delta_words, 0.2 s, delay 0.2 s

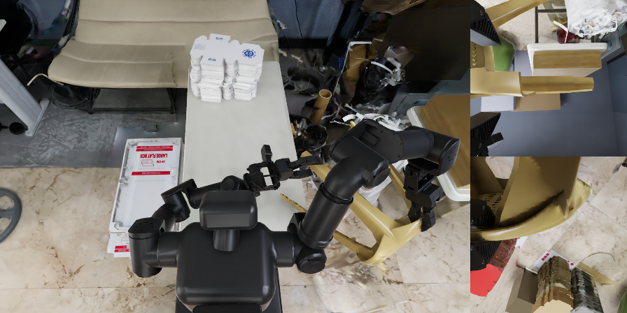R 644 914 291, 30 85 -43, 49 -52 -70, 16. L 325 908 515, 97 17 19, 18 -98 -3, 88. Camera 1261, 1 85 52, 100 -1 0

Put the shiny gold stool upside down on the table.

R right 0 tipaway 0 close 16 L up 3 away 1 tipaway 0 close 41
